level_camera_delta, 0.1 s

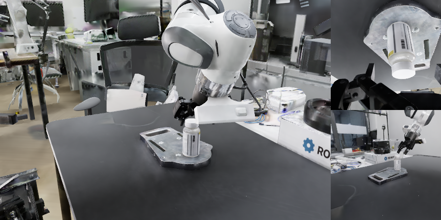R 88 304 772, -14 81 57, -98 -2 -21, 88. Camera 438, 0 33 95, 100 0 0

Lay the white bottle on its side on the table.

R495540523498500498500
